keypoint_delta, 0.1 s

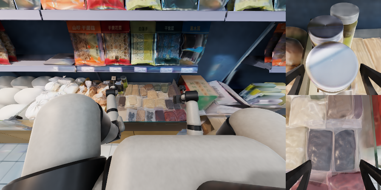R 303 524 447, 1 81 58, 100 0 -1, 75. L -246 520 629, 5 46 89, 100 -1 -5, 89. Base. Camera 647, 0 72 70, 100 0 0

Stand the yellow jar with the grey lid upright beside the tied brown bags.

R500500500504500500495500500 L500500500504500500495500501 B500500500
